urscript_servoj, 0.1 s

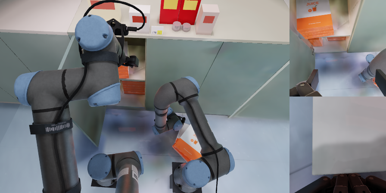R joints -65 -164 -114 -10 66 142, 447 -277 22, -8 -47 -88, -92 37 -12, 0. L joints -79 -57 -88 -96 84 11, 330 131 954, 50 -1 -87, -4 -100 -1, 88. Camera -111 7 1454, 51 3 -86, 7 -100 0
servoj([-1.1259, -2.8576, -1.9813, -0.1792, 1.1593, 2.4856]) # right
rq_move(254) # right
servoj([-1.3800, -0.9944, -1.5392, -1.6671, 1.4676, 0.1941]) # left
rq_move(0) # left

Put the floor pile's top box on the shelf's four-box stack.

servoj([-1.1644, -2.8545, -1.9712, -0.1965, 1.1536, 2.5100]) # right
rq_move(255) # right
